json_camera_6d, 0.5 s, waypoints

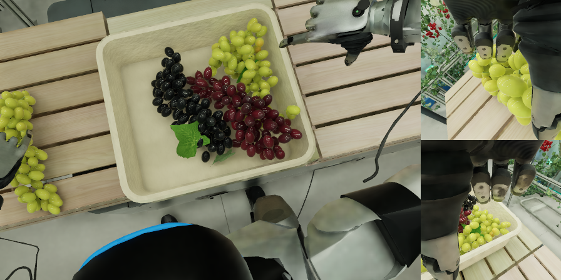R 180 -146 558, 11 15 98, 95 26 -14, 90, tips -18 -55 135, -19 -168 127, 3 -89 86, 15 -87 85, 32 -94 83. L -387 37 674, -38 10 92, 30 -93 23, 89, tips -9 52 136, -12 163 128, 9 87 86, 22 90 85, 38 96 78. Camera 1022, 0 -21 -98
{"right": {"position": [0.180, -0.146, 0.558], "rotation": [0.279, -0.953, 0.119, 0.954, 0.261, -0.145], "gripper": 0.090, "thumb": [-0.018, -0.055, 0.135], "index": [-0.019, -0.168, 0.127], "middle": [0.003, -0.089, 0.086], "ring": [0.015, -0.087, 0.085], "little": [0.032, -0.094, 0.083]}, "left": {"position": [-0.387, 0.037, 0.674], "rotation": [-0.876, -0.363, -0.319, 0.301, -0.926, 0.227], "gripper": 0.089, "thumb": [-0.009, 0.052, 0.136], "index": [-0.012, 0.163, 0.128], "middle": [0.009, 0.087, 0.086], "ring": [0.022, 0.090, 0.085], "little": [0.038, 0.096, 0.078]}}

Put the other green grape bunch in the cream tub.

{"right": {"position": [0.179, -0.146, 0.558], "rotation": [0.278, -0.953, 0.120, 0.955, 0.260, -0.145], "gripper": 0.093, "thumb": [-0.018, -0.056, 0.135], "index": [-0.019, -0.168, 0.127], "middle": [0.003, -0.089, 0.086], "ring": [0.015, -0.087, 0.085], "little": [0.032, -0.094, 0.083]}, "left": {"position": [-0.385, 0.036, 0.676], "rotation": [-0.871, -0.375, -0.317, 0.312, -0.921, 0.232], "gripper": 0.092, "thumb": [-0.009, 0.053, 0.136], "index": [-0.012, 0.162, 0.128], "middle": [0.009, 0.087, 0.086], "ring": [0.022, 0.090, 0.085], "little": [0.038, 0.096, 0.078]}}
